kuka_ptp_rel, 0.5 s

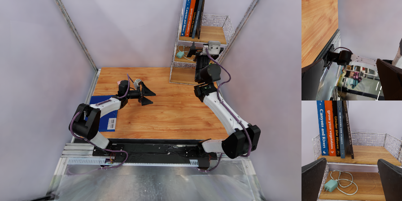R joints 19 79 71 38 22 -15, 437 -238 489, 88 -10 47, -14 -99 6, 84. L joints -22 93 49 22 54 -73, 299 15 198, 20 -96 -20, 6 -20 98, 84. Camera -114 11 864, 51 2 -86, 2 -100 -1

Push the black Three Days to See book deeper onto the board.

END
